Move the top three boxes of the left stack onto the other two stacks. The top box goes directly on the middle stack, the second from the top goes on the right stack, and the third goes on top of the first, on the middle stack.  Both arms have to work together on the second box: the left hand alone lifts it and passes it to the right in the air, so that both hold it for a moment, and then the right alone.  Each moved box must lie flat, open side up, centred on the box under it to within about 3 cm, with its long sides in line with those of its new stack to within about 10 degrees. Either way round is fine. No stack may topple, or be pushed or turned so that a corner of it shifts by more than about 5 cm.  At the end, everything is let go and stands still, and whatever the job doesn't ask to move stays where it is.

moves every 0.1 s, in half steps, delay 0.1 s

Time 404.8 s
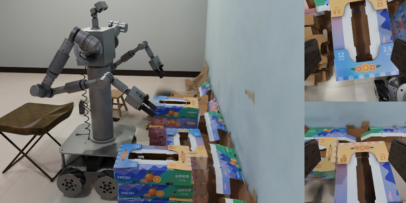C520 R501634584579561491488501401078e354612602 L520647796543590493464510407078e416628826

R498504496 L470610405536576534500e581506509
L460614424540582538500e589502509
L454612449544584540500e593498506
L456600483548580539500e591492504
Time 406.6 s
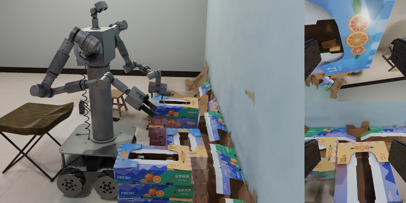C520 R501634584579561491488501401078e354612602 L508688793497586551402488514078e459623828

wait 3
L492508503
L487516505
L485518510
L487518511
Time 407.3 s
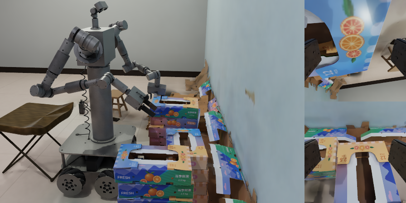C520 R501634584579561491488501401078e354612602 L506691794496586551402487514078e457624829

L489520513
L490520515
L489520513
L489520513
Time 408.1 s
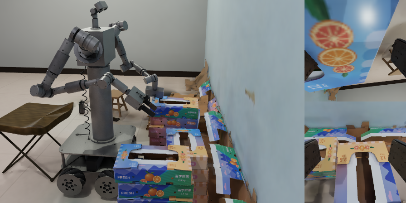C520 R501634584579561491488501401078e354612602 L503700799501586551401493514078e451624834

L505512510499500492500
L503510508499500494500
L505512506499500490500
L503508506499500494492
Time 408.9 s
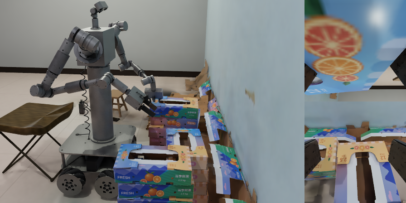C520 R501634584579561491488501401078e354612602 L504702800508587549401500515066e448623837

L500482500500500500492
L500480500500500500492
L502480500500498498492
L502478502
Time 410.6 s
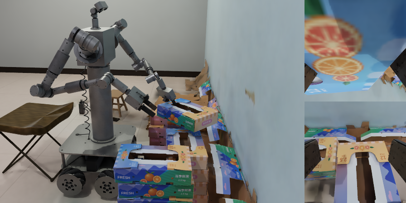C520 R501634584579561491488501401078e354612602 L540687752542586528440503580066e480615818

L507494491
hold
hold
hold
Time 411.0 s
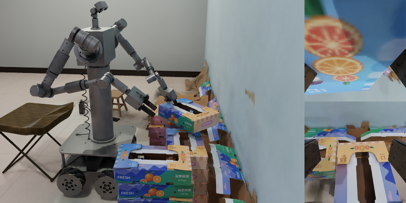C520 R501634584579561491488501401078e354612602 L542686749544586527444503583066e484613813

hold
L508508477500510502490e505498489
L524528423500530504490e520490458
L542542363499552506490e534480420
L554540327501566506490e537470397
L558526323500566500490e535462390
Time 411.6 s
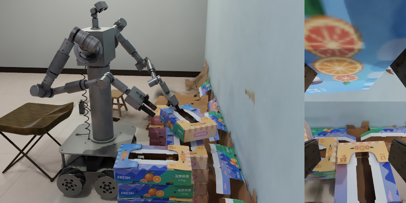C520 R501634584579561491488501401078e354612602 L549693730546587515470500595066e487610805

L553510356502554496490e527464409
L536498406500534496490e514474438
L514494460500512498490e505490475
L501498490
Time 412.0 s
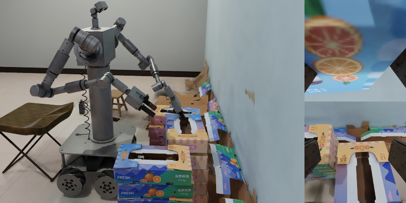C520 R501634584579561491488501401078e354612602 L558695704550587498503500600066e492604788

hold
hold
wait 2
L500510500
L500520502
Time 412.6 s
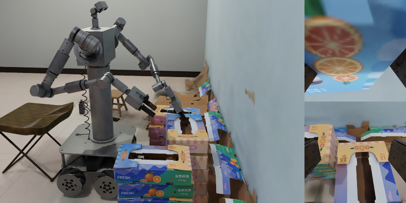C520 R501634584579561491488501401078e354612602 L558695704550586499503500600066e492604787

L500522500
L498522500
L498520498
L500518500
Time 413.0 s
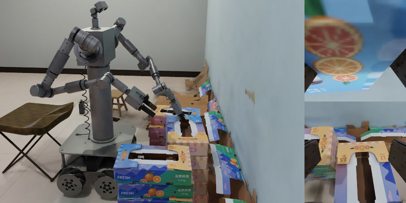C520 R501634584579561491488501401078e354612602 L558700704550586499503499600066e491605786

L500516500
L498514500
L498508500500502500514
L500502500500502500513
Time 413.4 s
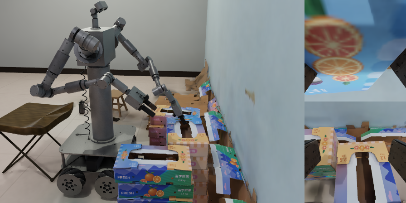C520 R501634584579561491488501401078e354612602 L558702703550586498503501600074e490606785

hold
hold
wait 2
L494490501
L490480501
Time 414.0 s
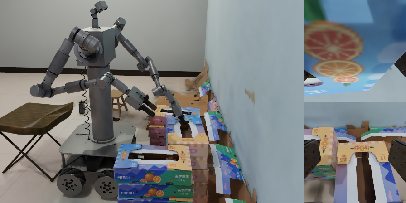C520 R501634584579561491488501401078e354612602 L557702703550586498504501600078e490606785

L488480501
L488480501
L488480501
L488480501
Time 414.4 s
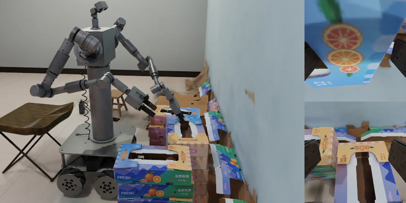C520 R501634584579561491488501401078e354612602 L555698703550586498504500600078e491606788

L488480501
L488478501
L490478501
L490480503
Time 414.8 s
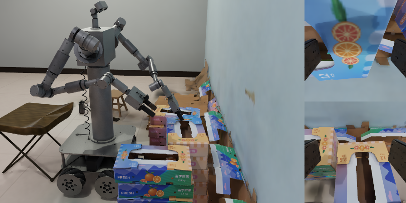C520 R501634584579561491488501401078e354612602 L552693703550586498504500600078e492605790

L490480505
L493478507
L495478509
L499478510
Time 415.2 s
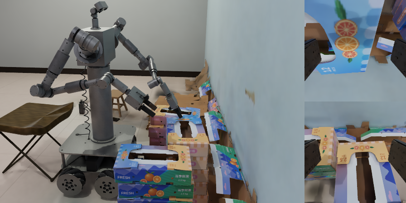C520 R501634584579561491488501401078e354612602 L550688704550586498504501600078e493605793

L499478510
L499478512
L499480512
L501480512
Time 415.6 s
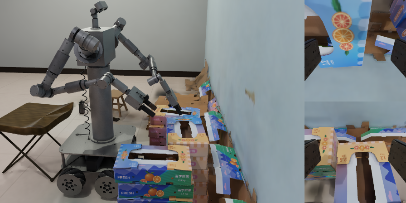C520 R501634584579561491488501401078e354612602 L550683706551586498504501600078e494604796

L501488508
L500496504
hold
hold
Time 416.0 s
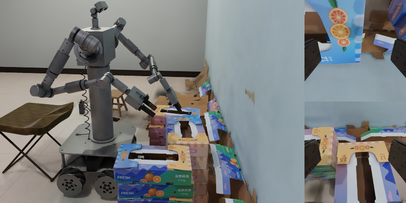C520 R501634584579561491488501401078e354612602 L550681707551586498504501600078e493606798

hold
L498508514498492502500e492508505
L490526555497470506500e468532521
L478552613495444511500e436558539
L462574669495422513500e405576556
L433590718499406514500e378580565
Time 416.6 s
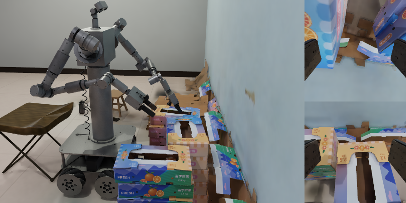C520 R501634584579561491488501401078e354612602 L548688725545589510473503596078e484612803

L402596754508396515500e360572567
L373592765516398514500e355558560
L355574749521408512500e363540551
L365550701523428510500e387524538
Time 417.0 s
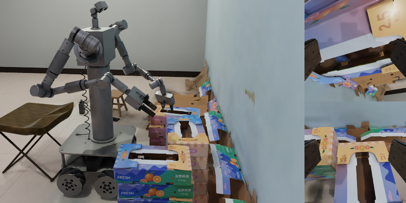C520 R501634584579561491488501401078e354612602 L523709785513589544410492543078e456626816

L408526620517458506500e432512519
L462510544506484503500e473504507
L492502505
hold
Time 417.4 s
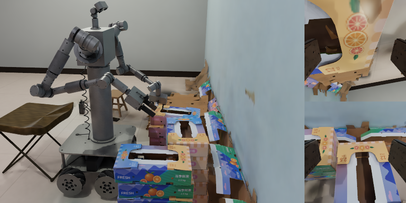C520 R501634584579561491488501401078e354612602 L511712800501585552404486525078e444629820

hold
hold
L494510503
L491518507
L489520511
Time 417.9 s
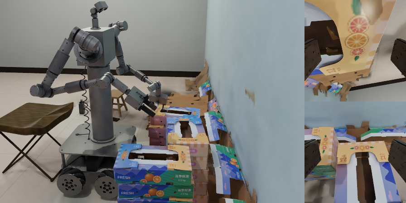C520 R501634584579561491488501401078e354612602 L511713800502586552404487525078e444629820

L491520513
L491520513
L491520513
L492518515
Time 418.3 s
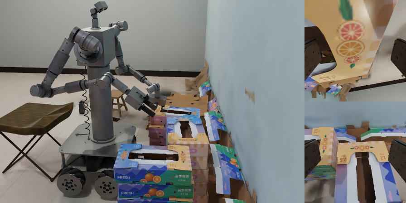C520 R501634584579561491488501401078e354612602 L509718802501586551404487525078e442629821

L492518515
L496520515499500494500
L501522512497500490500
L505520512497500488500
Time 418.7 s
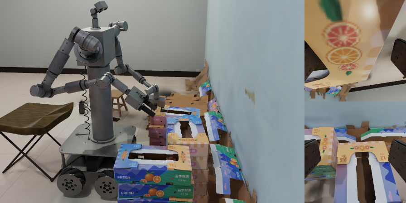C520 R501634584579561491488501401078e354612602 L508722805504586551404489525078e440629823

L507518511497500488500
L505512508497500492500
L505510506499500492500
L507512505499500490500
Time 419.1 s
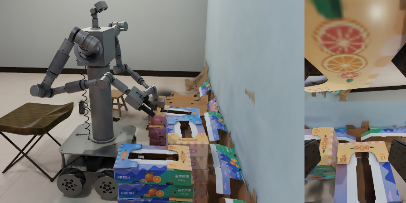C520 R501634584579561491488501401078e354612602 L510725807512587549403499525078e437628826

L502506504498500496492
L498502502500500500492
L500496500500500500483
L500488500500500500483
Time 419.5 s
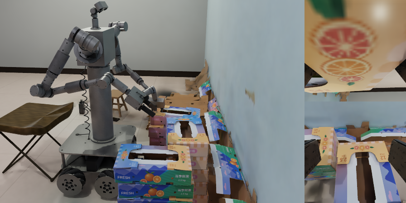C520 R501634584579561491488501401078e354612602 L510726807513587548403500526066e436628827

L500484502500500500483
L500482500500498498492
L500480500500500498492
L500480502500500500492
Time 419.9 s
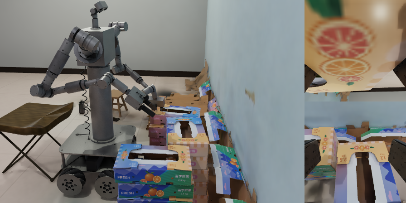C520 R501634584579561491488501401078e354612602 L510723807514587548403501526066e435628827

L500478502
L500478500
L500488500
hold
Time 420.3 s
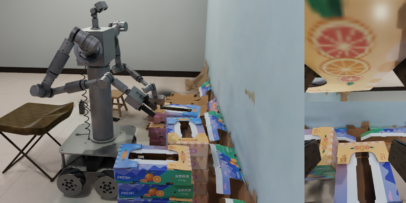C520 R501634584579561491488501401078e354612602 L510718807513587548404500526066e434628828

hold
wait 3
L501482486500502498490e500502496
L501432450502508498490e499504488
L493376414504516496490e497506476
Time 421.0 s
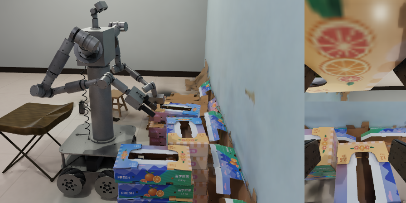C520 R501634584579561491488501401078e354612602 L509712804515586549404500528066e434628827

L479340402501518494490e495506470
L465330413499514494490e495506470
L459358440500508496490e495506472
L470412467500506498490e496504482
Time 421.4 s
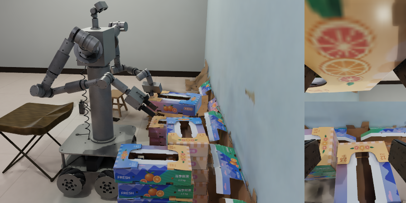C520 R501634584579561491488501401078e354612602 L504682787523585548407504538066e433629823

L487464487e497500494
L498494498
hold
hold
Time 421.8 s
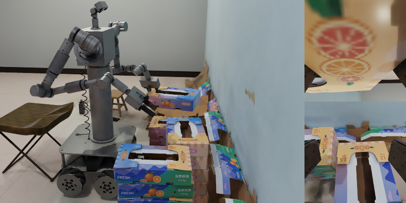C520 R501634584579561491488501401078e354612602 L502674784525585547408505540066e433629821

hold
L488492483500512502490e496498504
L462476446499542506490e493496513
L437466422499562508490e490494519
L441474440501550508490e492496515
L474490479500520504490e497498506
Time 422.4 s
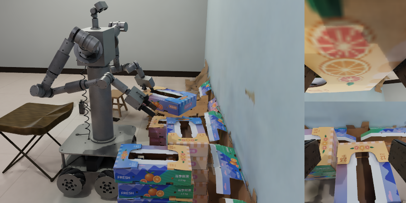C520 R501634584579561491488501401078e354612602 L493669772534586537425501566066e432629823

L496498496
L500500500
hold
hold
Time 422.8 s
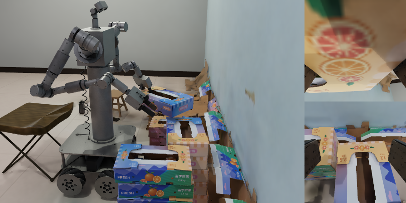C520 R501634584579561491488501401078e354612602 L491668771535587536428500570066e431629824

R504504504e506504499
R518516518504496502500e520516502
R536532540506492503500e541530504
R553544563508488503500e559542508
R568550589511484505500e576548512
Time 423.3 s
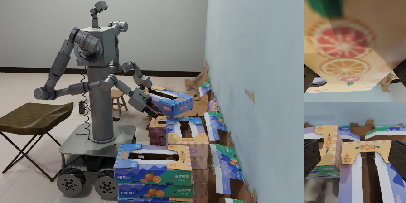C520 R508640592578563498493505400078e363617604 L491668771535587536428500570066e431629824

R581554616511480507500e594552516
R592548647509472507500e609552521
R593542675507466507500e620546528
R591530693503462506500e626538533
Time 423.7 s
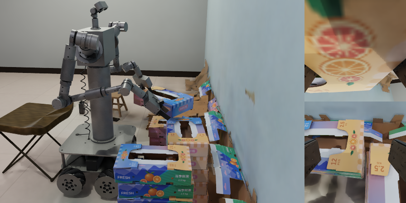C520 R523651617573567514509511401078e380626607 L491668771535587536428500570066e431629824

R580520709497458506500e629526539
R567504714492456505500e629516543
R550492708488456501500e621504545
R537484697484458500500e616494548
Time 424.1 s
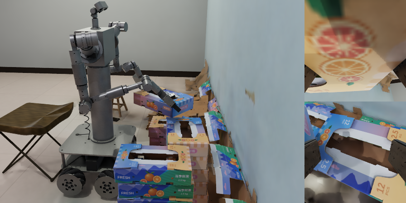C520 R539655666561572534542507410078e410631616 L491668771535587536428500570066e431629824

R525480678482460498500e606486547
R512478656479464496500e591480545
R505480624479470494500e575478540
R502482596481474494500e560478534
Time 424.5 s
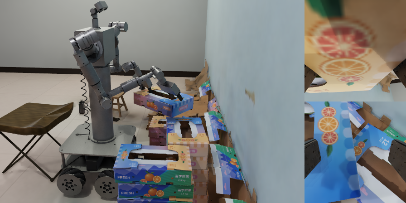C520 R542652699553576538565493424078e429628625 L491668771535587536428500570066e431629824

R499484570485482496500e543482526
R500490538492490497500e524490516
R501496512e509496505
hold
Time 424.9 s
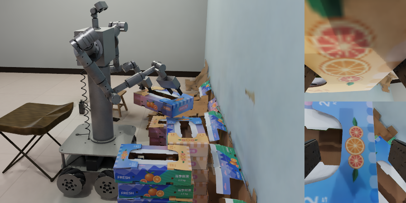C520 R542650709551577538571486431078e436625629 L491668771535587536428500570066e431629824

hold
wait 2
R504512498
R508520497
R510522497
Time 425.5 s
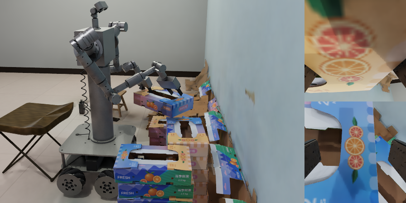C520 R543651709551577537571486431078e436625629 L491668771535587536428500570066e431629824

R510522497500502500500e514502478
R510522497e518502476
R512522495
R516520498
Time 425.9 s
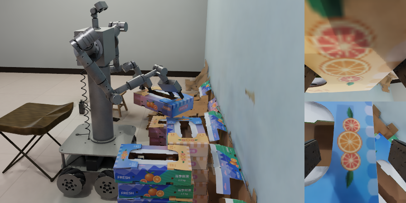C520 R545657708551578537570486430078e438625626 L491668771535587536428500570066e431629824

R516518502
R516516502
R516514502
R510510501e515496490
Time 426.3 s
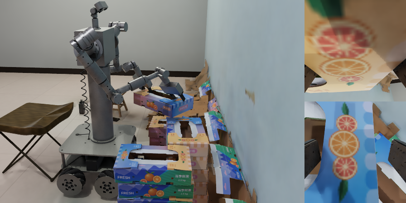C520 R548661708551578537571486430078e440625626 L491668771535587536428500570066e431629824

R508508501e515498488
R512510501
R512510503
R506506501
